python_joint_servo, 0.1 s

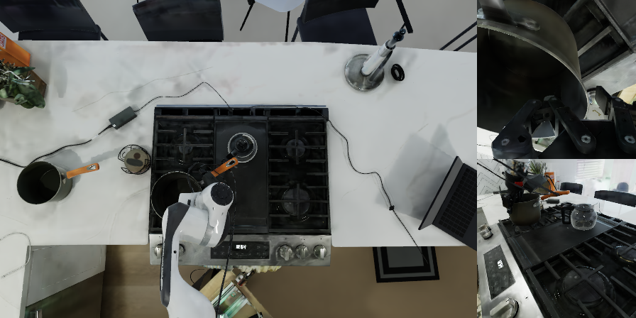R joints -28 2 -19 -114 24 102 -145, 295 416 148, -41 11 -90, -2 -99 -11, 48. Camera 451 323 1271, 11 12 -99, 75 -66 0
arm.servo_j([-0.485, 0.036, -0.324, -1.988, 0.411, 1.772, -2.530])
arm.gripper.move(0.048)

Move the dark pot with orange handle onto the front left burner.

arm.servo_j([-0.492, 0.027, -0.331, -1.928, 0.400, 1.703, -2.512])
arm.gripper.move(0.049)
